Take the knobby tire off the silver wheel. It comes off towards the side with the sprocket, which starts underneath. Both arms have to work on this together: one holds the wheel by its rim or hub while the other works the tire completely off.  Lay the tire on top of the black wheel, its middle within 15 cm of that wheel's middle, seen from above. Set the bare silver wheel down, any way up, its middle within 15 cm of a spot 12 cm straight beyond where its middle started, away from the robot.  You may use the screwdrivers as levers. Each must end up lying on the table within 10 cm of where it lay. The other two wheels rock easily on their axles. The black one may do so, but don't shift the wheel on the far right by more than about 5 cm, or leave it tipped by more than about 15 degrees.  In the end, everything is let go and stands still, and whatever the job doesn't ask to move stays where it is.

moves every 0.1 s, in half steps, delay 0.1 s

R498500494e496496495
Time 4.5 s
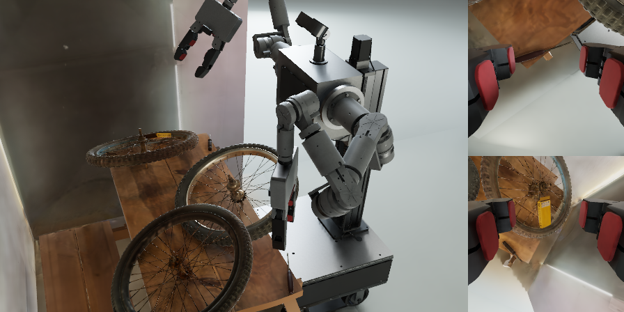C534 R451716735444581483429465561106e549640809 L537774542505600506536493593106e571708505

R498508480503494497500e486488483
R495514458508486493500e469476464
R494520430510480492500e452466444
R493530408511474490500e441464429
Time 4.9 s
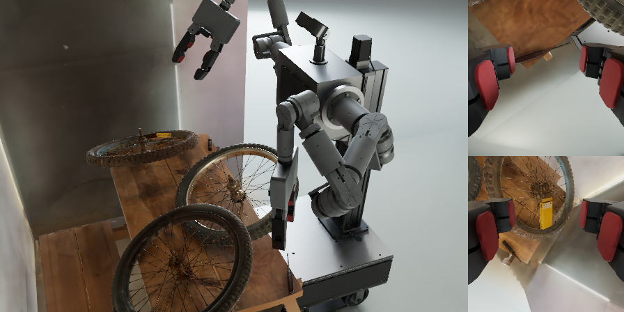C534 R450717729447583483425464555106e545637804 L537774542505600506536493593106e571708505

R497544387513468487500e425466413
R504560366514464485500e413474400
R517574347511458484500e404484388
R536590333508454480500e401500383
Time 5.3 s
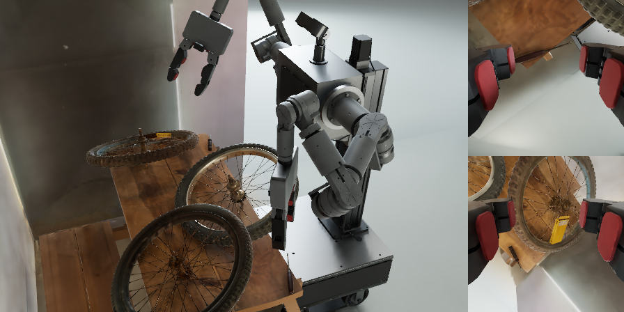C534 R449726703459589479411466531106e529631785 L537774542505600506536493593106e571708505

R554598324506454479500e398516382
R574604320501454477500e399534379
R591602329496456476500e411546390
R607598339494458475500e421556393
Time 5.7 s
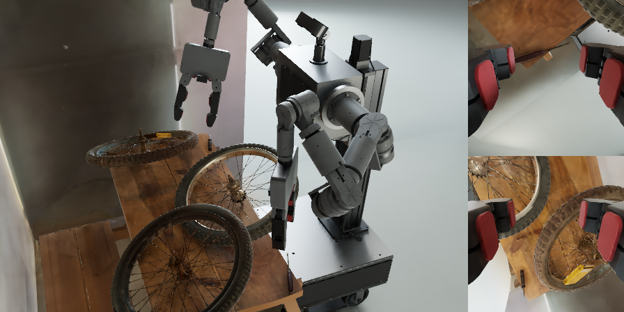C534 R461746666481594472402480498106e509635760 L537774542505600506536493593106e571708505

R611582358492462475500e436560407
R611568375490468476500e446562419
R597552399491476480500e460554435
R572536430493484485500e474542454
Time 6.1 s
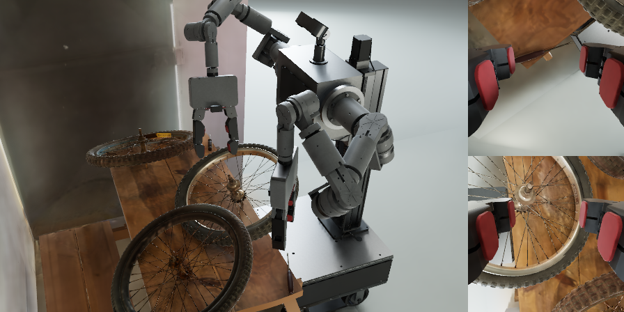C534 R484762636506593464404495473106e496646742 L537774542505600506536493593106e571708505

R544520462495490491500e486524475
R517506486e494508494
hold
hold
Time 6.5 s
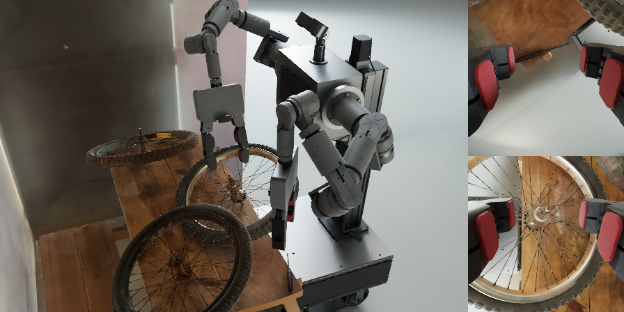C534 R492767628514592462406500467106e493652736 L537774542505600506536493593106e571709505

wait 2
L503504503502500499500e500504500
L509512516507502496500e498512501
L521524533513506489500e497524503
L533534550520510485500e497538505
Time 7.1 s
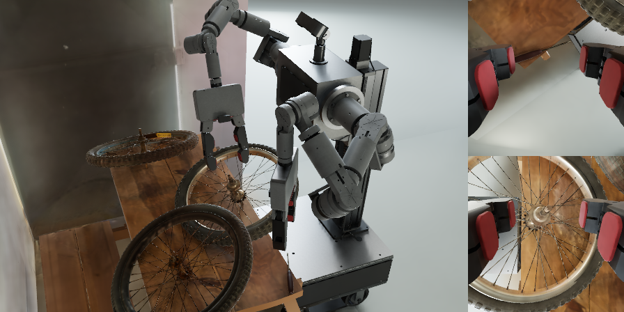C534 R492766628514592462406500466106e493652736 L539776544507599509537489592106e571711505

L543540566527510481500e500550506
L551542580532510477500e501560510
L563542595538512475500e506572513
L570536605546512474500e516582516
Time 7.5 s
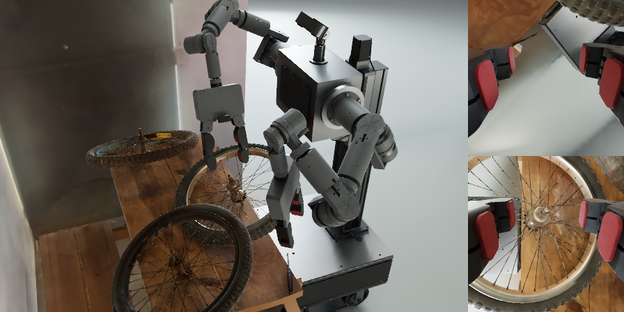C534 R492766628514592462406500466106e493652736 L548784559523593528540464584106e572722507

L573526613552510472500e523588520
L577514620556506471500e531592524
L573498621560502472500e543594528
L570486618565498472500e555596534
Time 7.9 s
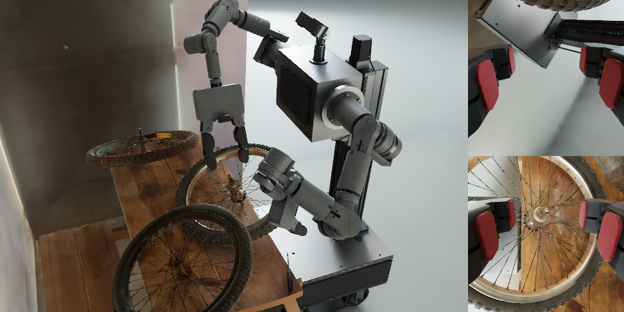C534 R492766628514591462406500466106e493652736 L561789580540573555536432564106e576738510

L559470615567490474500e566596540
L546460603567484474500e575588543
L532454591565478474500e585580548
L519450576563472475500e595570551
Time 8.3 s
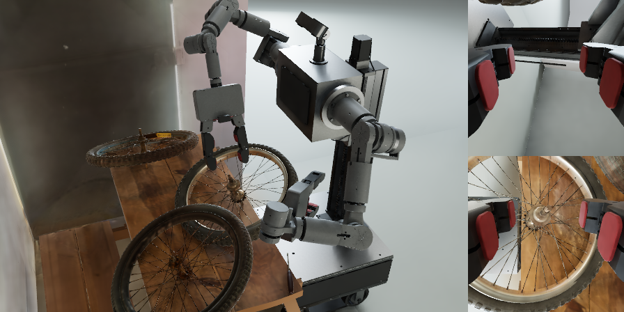C534 R492766628514591462406500466106e493652736 L574782606545524586515403519106e592760520

L502454558558464477500e602558553
L488462540553458476500e607548556
L483472525549454476500e609536557
L475484508541450476500e609522557
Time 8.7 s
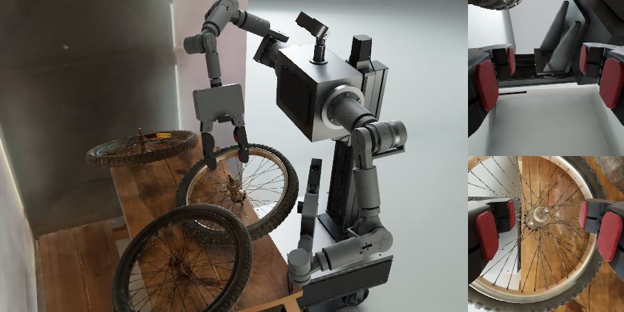C534 R492766628514591462406500466106e493652736 L574773618519479596499402479106e613772531

L474500492532450477500e604510554
L475514481526450477500e597500552
L481526473521450474500e594490549
L489534468515454476500e584484544
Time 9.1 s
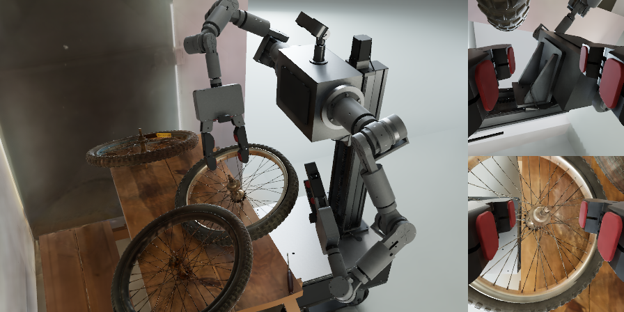C534 R492766628514591462406500466106e493652736 L568774616478458588495411456106e634774542

L495540466510458478500e574480541
L501542466504464480500e562478534
L506540468502470480500e554478531
L510534473501476485500e542480524
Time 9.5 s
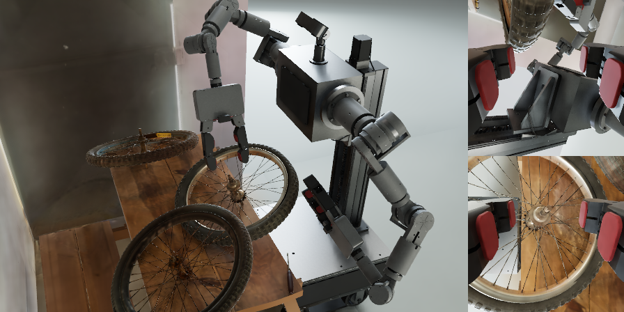C534 R492766628514591462406500466106e493652736 L567781610450458576496414449106e649770550

L508526480501482489500e528486516
L505514490500490494500e516492510
L501504496e506496504
hold
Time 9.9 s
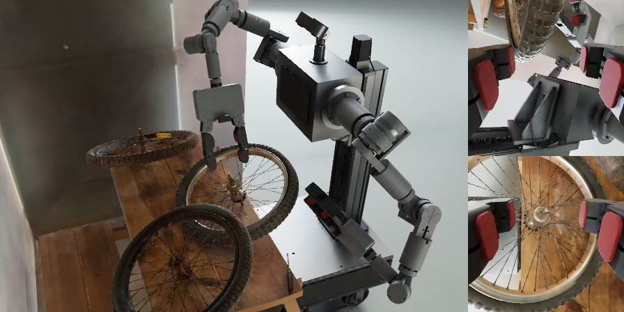C534 R492766628514591462406500466106e493652736 L569787605437462568495415448106e655767554

hold
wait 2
R502506499501504497500e502502493
R504520499508518491500e505508482
R505536496512534486500e504516467
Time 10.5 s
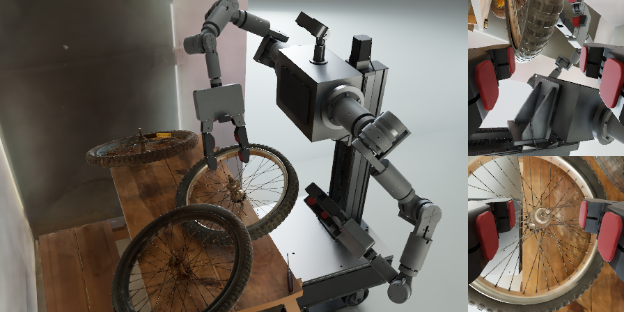C534 R493766628514591462406501467106e493652736 L569787605436462567495415448106e656767554

R509550495517544480500e507522458
R510554491518550477500e509526451
R516552491516550478500e510526453
R513546489515546482500e512524458
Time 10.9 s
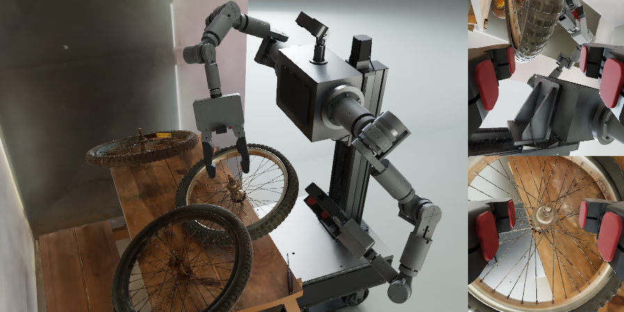C534 R494777626516593468402518504106e495656727 L569787605436462567495415448106e656767554

R511534490512536486500e510522465
R510522492508522491500e507514477
R504510499503508497500e503506491
hold
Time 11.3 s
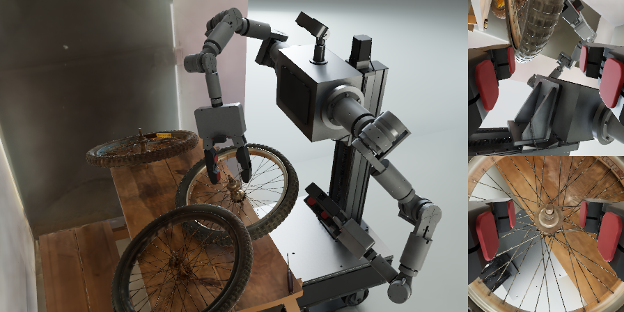C534 R495783625517594471407525526106e496660720 L569787605436462567495415448106e656767554

hold
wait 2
R500500500500500500491 L492504502500494500500
R500500500500500500491 L485506505498490501500
R500500500500500500481 L481508506498488501500
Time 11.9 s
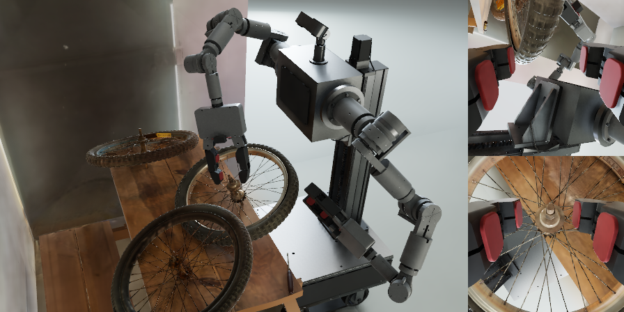C534 R496783624517594471407525527094e496660720 L568787605435463566497415448106e656767555

R500500500500500500481 L481508506500486500500
R500500500500500500481 L481506506500486500500
R500500500500500500481 L481506506498488501500
R500500500500500500481 L483506506498488501500
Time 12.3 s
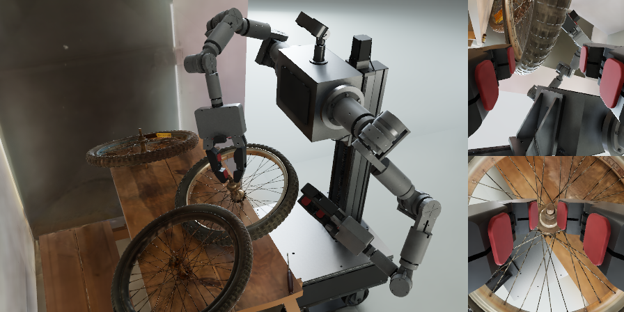C534 R495783624517594471407525527049e496660720 L564789607429463560502414449106e658767562

R500500500500500500481 L485506507501490502500
R502502499500500500489 L485506507501490502500
R501502497500500500481e489508504 L483506506498488501500
R500500500500500500491 L500500500500500500500
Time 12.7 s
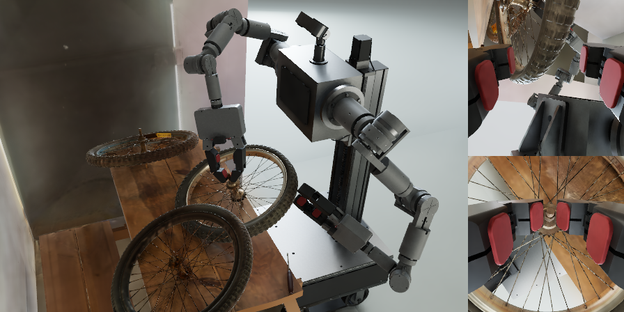C534 R495784626517595472407525528018e496660720 L560790608425462554507414449106e658768566

R500500500 L500500500500500500500
R501496496 L494500502
hold
hold
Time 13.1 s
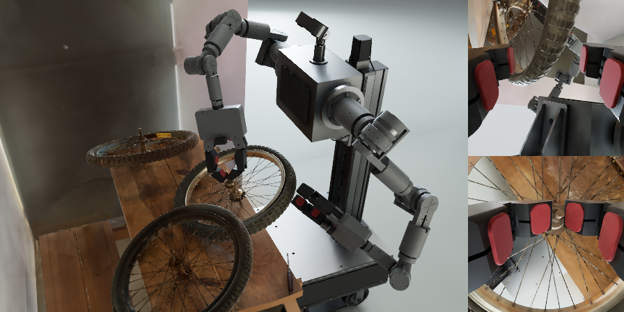C534 R496785626517595473407524527003e495661720 L559790608424462552508414450106e659768569

hold
R499500498 L492498502498496501500
R499502498 L485496507495490504500
R501504497 L484494508495488504500
R501506497 L482494510494490502500
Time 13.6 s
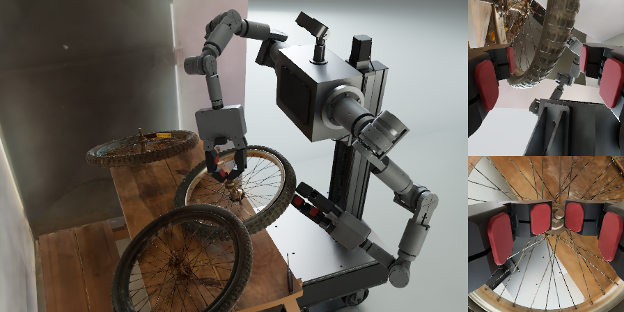C534 R496785626517595473407524527003e495662720 L557789609422462550511413452106e659768571

R502506499 L484496509494490502500
R502504499 L485498507497492503500
L485498507497492503500
Re489506506 L484496508494490502500
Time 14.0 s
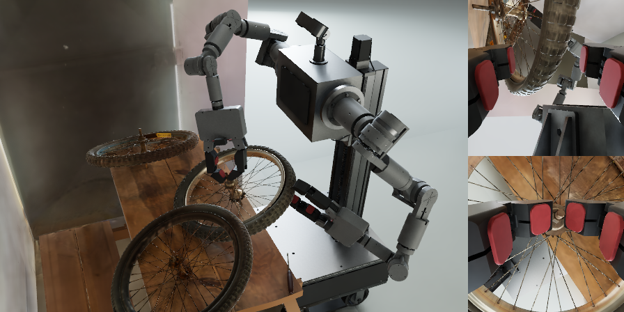C534 R496785625517595472407525527003e495662720 L555788611420462546515412455106e661767576

Re487506506 L480498509496490501500
R499504503 L480502509497490503500
L481504506497492503500
L480506504496494501500
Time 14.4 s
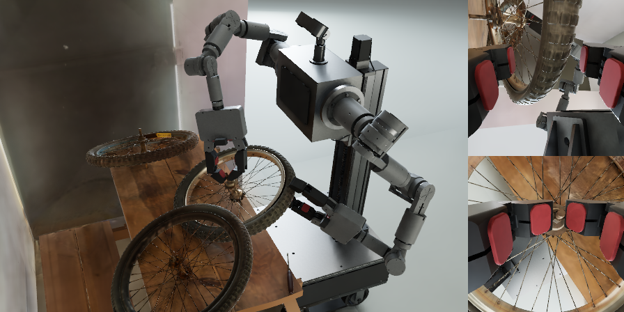C534 R496785625517595472407524527003e494662720 L550788612417462541521411460106e660767583

L483510506496494501500
L487512506
L492506502
L499510503
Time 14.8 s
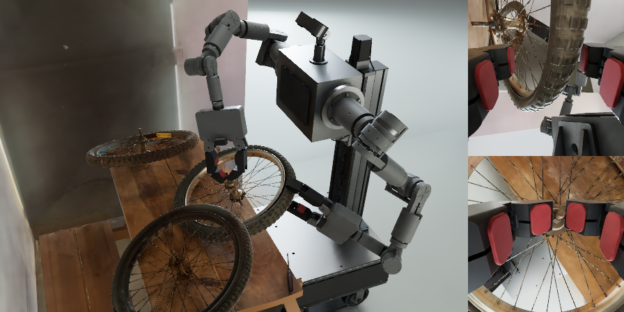C534 R496785625517595472407524527003e494663720 L547790613416462539523410463106e658768585

L501514504
L499512504
L499512503
Re489506506 L501512502
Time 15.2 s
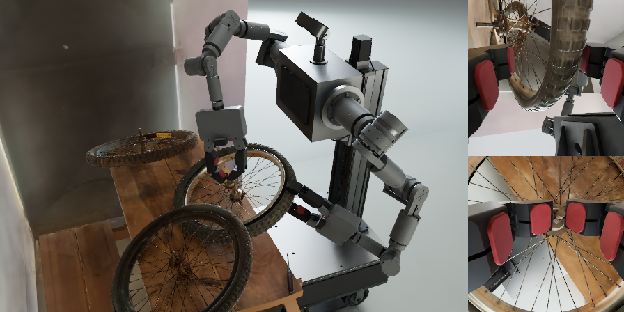C534 R496785625517595472407524527003e494663720 L547793614416462539523410463106e656770584

Re489506506 L503512501
L500508500
L500506500
L503508501
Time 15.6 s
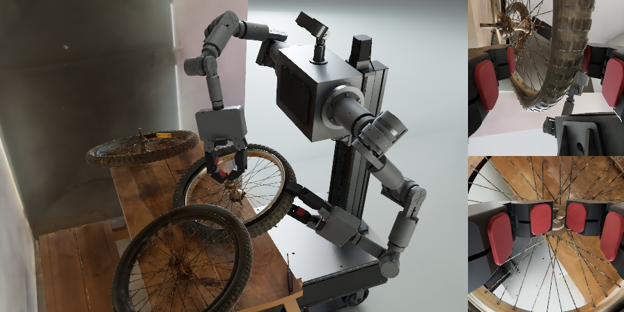C534 R496786625517595472407524527003e493663721 L547795614416462539523410463106e654771583

L503508501
L503506501
L503506501
L503506501
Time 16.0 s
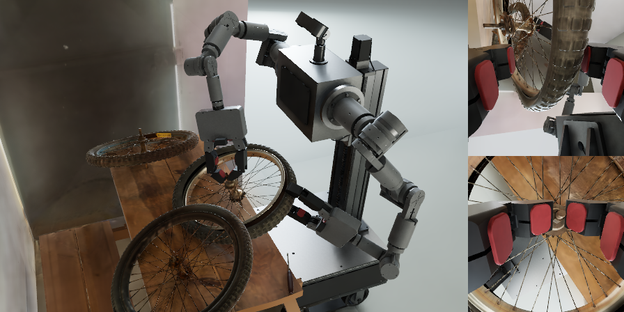C534 R496786625517595472407524527003e492663721 L547796614416462539523410463106e653772582

L502504499
L500504500
L501504502
L503504501
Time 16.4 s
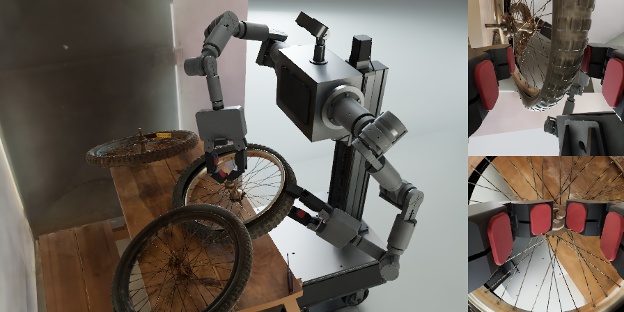C534 R496786625517595472407524527003e492663721 L548797614416462539523410463106e652773582

Re489506506 L503504501
Re489506506 L503504501
L503504501
L500504500
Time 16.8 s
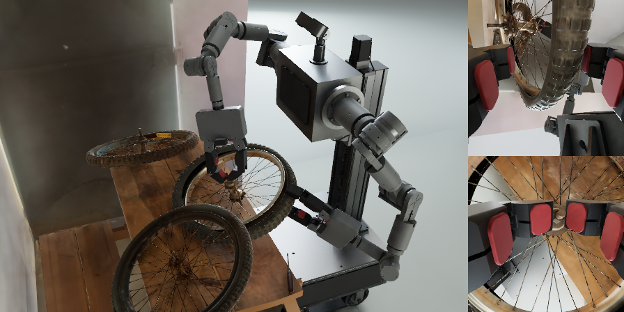C534 R496786625517595472407524527003e491664721 L548798614416462539523410463106e651773581

L500506500
L503506501
hold
hold
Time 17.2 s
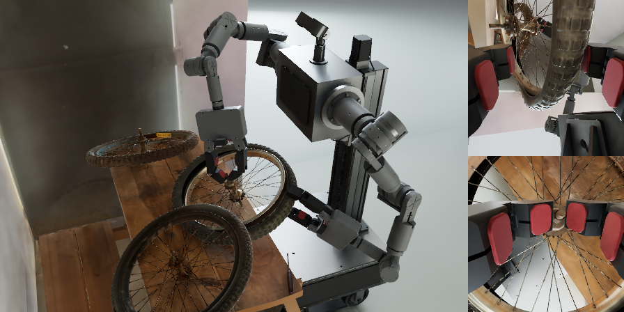C534 R496786625517595472407524527003e491664721 L548799614416462539523410463106e650774580

hold
hold
hold
L490508503499500498491
L483514506497500497491
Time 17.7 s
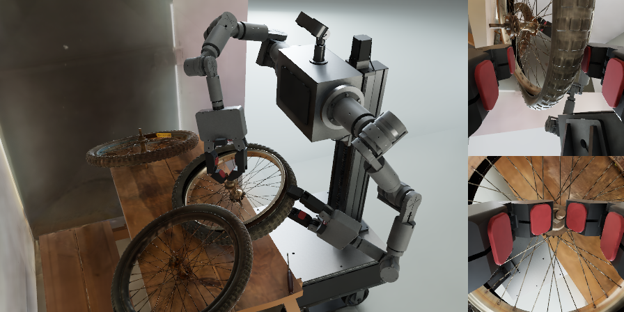C534 R496786625517595472407524527003e491665721 L548799614416463539523410463097e650774580

L487512504499500498481
L489510506499500498481
L482516508498502494481
L485512505498502494481
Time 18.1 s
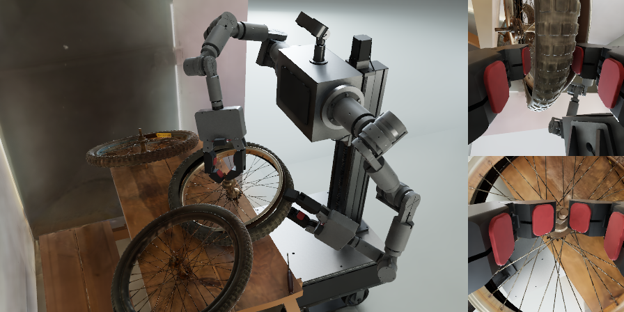C534 R495785625516595472407524527002e491665721 L545802615415464540522409465058e649774581

L485512505498502494481
L482516508498502494481
L487510506503502495486
L487508506498502494483
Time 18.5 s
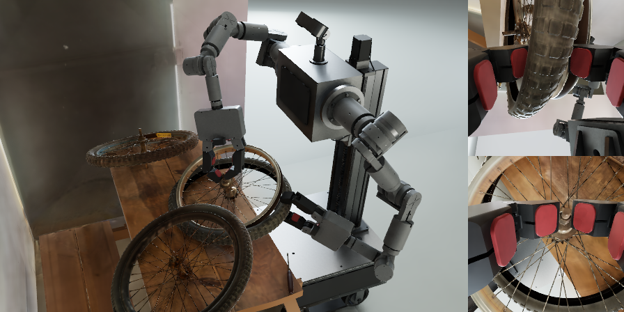C534 R494785625516595472407524528002e491664722 L542804617415468541518408467027e650774582

Re491506505 L482508508498502492488
R506496504498496501498e489500512 L482508508499502492500
R509492510497492503498 L485504507500502494500
R512486511496488506498 L491502505502502493500
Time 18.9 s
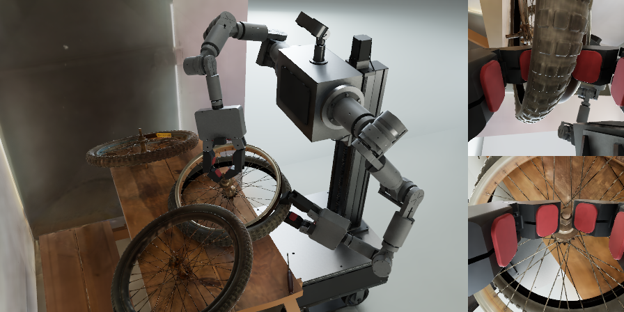C534 R495785625516594471407524527002e490665722 L538805618414472542516406470002e653772584

R518486515494484506498 L497502503502502493500
R514486510494486506498
R516484510496486506498
R520482508494482506498
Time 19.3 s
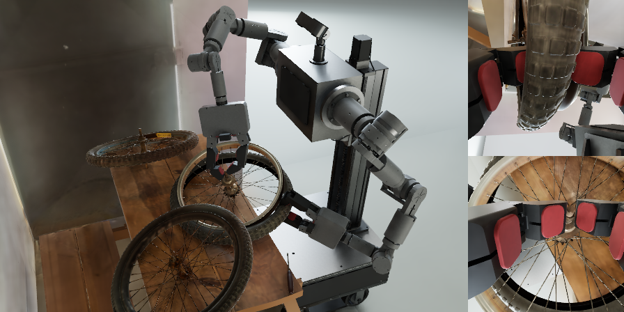C534 R499783629515594470403521515003e489660728 L537805618413475543513405470001e655770585

R514488504496488506498
R510490505496490506500 L503502501500504500500
R512488511494486506500 L504502505496504501500
R513488513493484504500 L506502511492508502500
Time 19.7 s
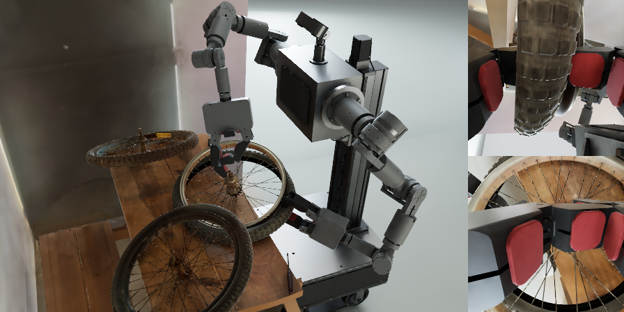C534 R501781631514594469402516506000e490657731 L538806618414476544511405470001e655770584

R510490518496484506500 L507502515489512504500
R500500500500500500500 L500500500500500500500
R500500500500500500500 L500500500500500500500
R512496504498492501500
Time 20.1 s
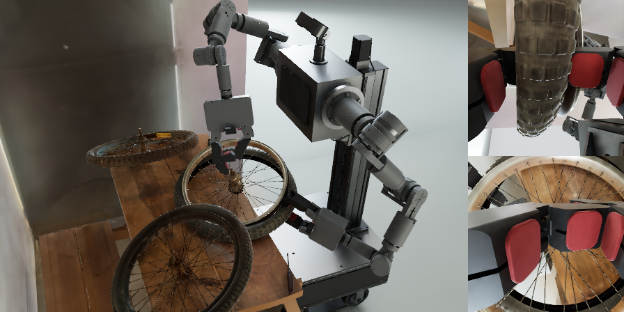C534 R501780633513594468401514502000e490655734 L538806620416476548512405472001e655771582

R506494500
R502498499
hold
hold
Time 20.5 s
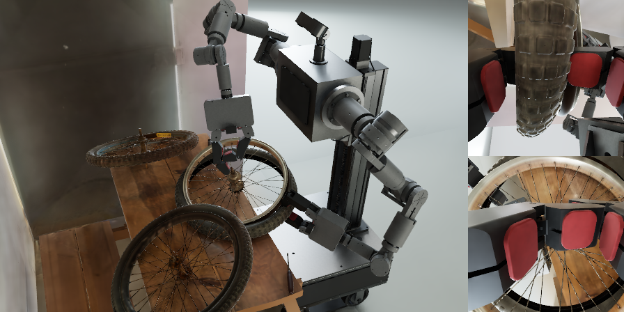C534 R501779633513594468401514499000e490655734 L539806620417476550511404473001e655771582

hold
hold
hold
hold
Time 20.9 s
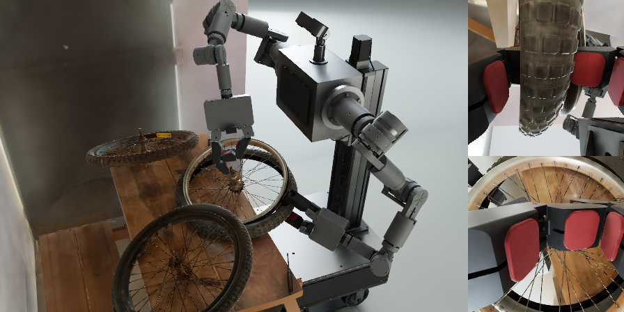C534 R502779633513594468401514499000e490655735 L538806620417476550511404473001e655771582

hold
hold
hold
hold
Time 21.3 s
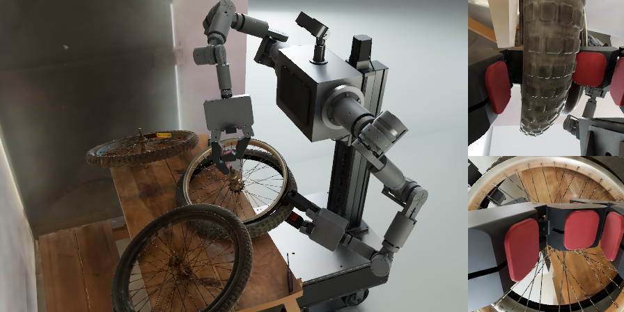C534 R502779633513594468401514499000e490655735 L538806620417476550511404473001e655771582

hold
hold
hold
hold
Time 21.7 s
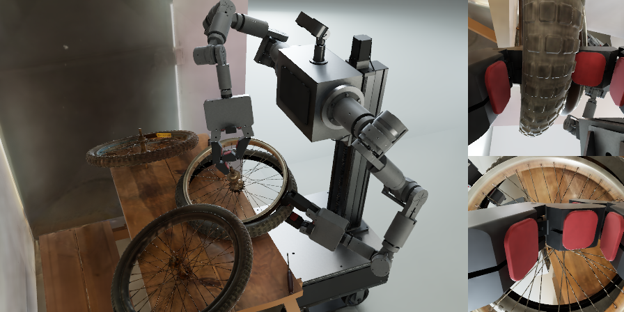C534 R501779633513594468401513499000e490655735 L538806620416476550511404473001e655771582

hold
hold
hold
hold
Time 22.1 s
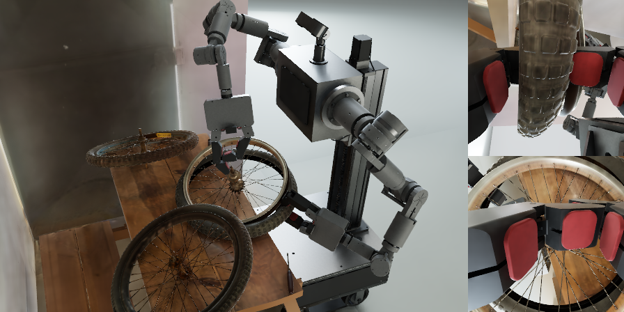C534 R501779633513594468401513499000e490655735 L539806620416476550511404473001e655771582

hold
hold
hold
hold
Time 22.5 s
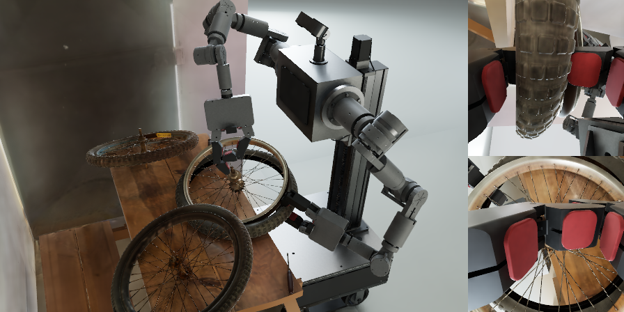C534 R502779633513594468401514499000e490655735 L538806620417476550511404473001e655771582

hold
hold
hold
hold
